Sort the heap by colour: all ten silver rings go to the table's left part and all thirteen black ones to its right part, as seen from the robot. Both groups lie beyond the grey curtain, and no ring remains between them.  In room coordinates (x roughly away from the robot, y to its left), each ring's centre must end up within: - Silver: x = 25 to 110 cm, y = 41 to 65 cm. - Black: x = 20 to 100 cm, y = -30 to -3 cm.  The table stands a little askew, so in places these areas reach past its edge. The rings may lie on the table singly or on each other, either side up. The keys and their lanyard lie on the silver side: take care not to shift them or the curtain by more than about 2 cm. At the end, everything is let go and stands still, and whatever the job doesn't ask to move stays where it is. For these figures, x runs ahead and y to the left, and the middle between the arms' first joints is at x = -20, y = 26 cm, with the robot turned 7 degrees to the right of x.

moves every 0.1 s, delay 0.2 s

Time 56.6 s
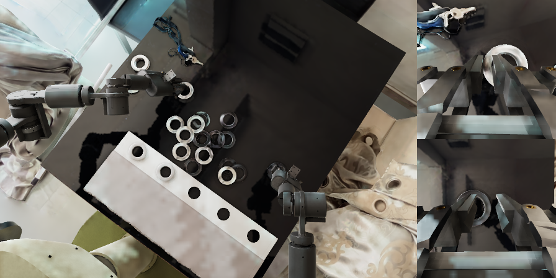C579 R573791279522592531581500442028e565717183 L478794361544584530561497420012e371727320

L425498508499491503500e441486513
L433497502499492504500e449485508
L444497498499494504500e459485505
L459497497499496502500e469488503
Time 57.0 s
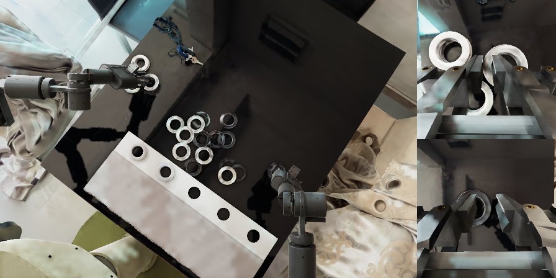C579 R573791279522592531581500442028e565717183 L442793367535587536574498433013e343722328

L475499498e481493501
L491500499e494497500
L498500500
hold
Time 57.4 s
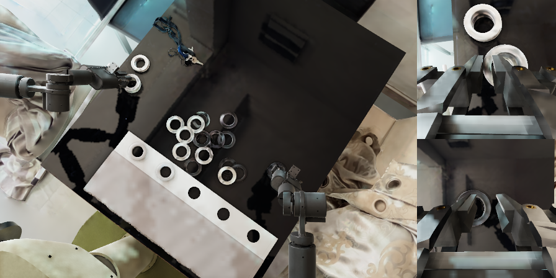C579 R573791279522592531581500442028e565717183 L427792366530588536577500436013e331718329

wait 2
R494501509501498500500e496501506
R478504533503492500500e485504518
R455506560506486499500e471507533
R433507577509481498500e458508541
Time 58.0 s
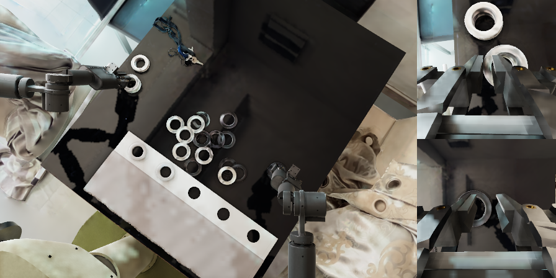C579 R573791279522592531582500442028e565717183 L427792366530588536577500436013e330717329

R417506582510477497500e449507543
R410504576510477497500e444504540
R411501563509479496500e446501533
R425499545508483496500e455499524
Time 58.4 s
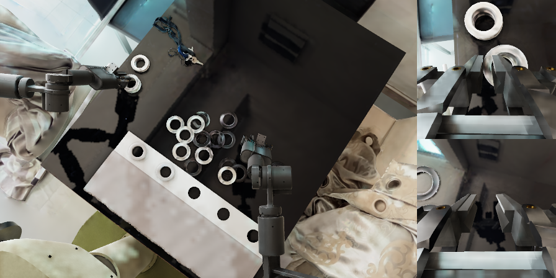C579 R543794313513587549596502471028e546720201 L427792366530588536577500436013e330717329

R451498526505490498500e472499513
R479498510502496500500e487499506
R496500502
hold
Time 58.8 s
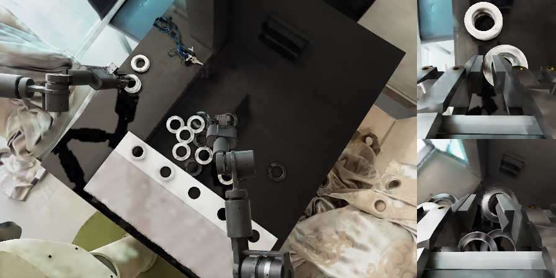C579 R517794328505581558600500491028e530720210 L427792366530588536577500436013e330717329

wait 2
R500501502 L500502500
R500502503 L500503500
R500503503 L500503500e504517493
R499503503 L500503500e504522490
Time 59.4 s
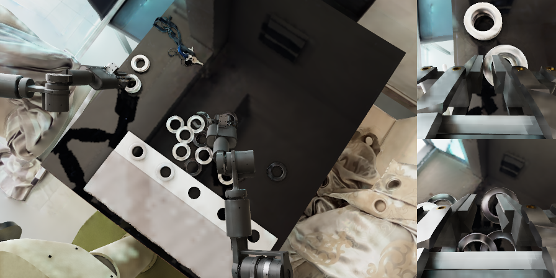C579 R517794329505581558600500492028e529720210 L427792366530588536577499436013e330717329

R499502503 L500504499
R499501503 L499503500
R500501503 L499502500e504514493
R500501502 Le505517491
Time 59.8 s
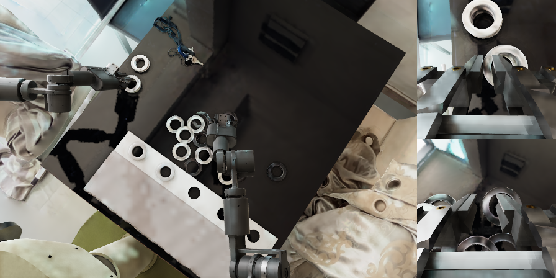C579 R516796330504581558600501492028e528720211 L427794366530588536577499436013e331723326

R500501501 L500503499
R500502500
R500502500 L500501500
R500502500 L500502500e504508496
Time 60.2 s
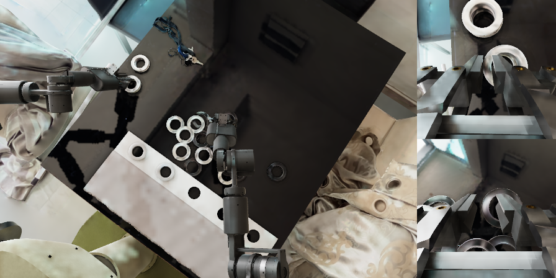C579 R516797331504581558600501492028e527719211 L427794366530588536577499436013e331728324

R500503500 Le505510495
R500503500 L500502499
R499502500 L500502500
R500502500 L500502501
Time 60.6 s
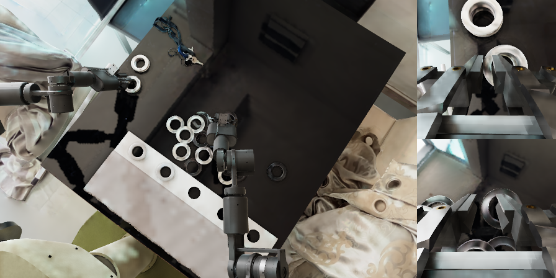C579 R517797331505581558600500492028e527719211 L427795366531588536577499436013e332730323

R500502500 L500501501
R500503500 L499502500
hold
Le504504498
